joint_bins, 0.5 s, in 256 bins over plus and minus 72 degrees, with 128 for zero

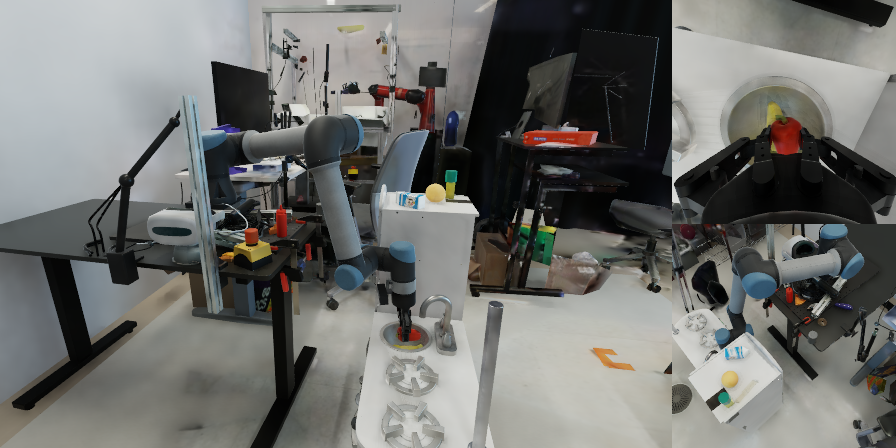R joints -199 -9 81 -166 -88 150, 668 -83 285, 8 0 -100, -19 98 -1, 36. Camera 642 -1108 974, -18 93 -31, 98 19 0

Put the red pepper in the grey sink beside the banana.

128 128 128 128 128 128 0
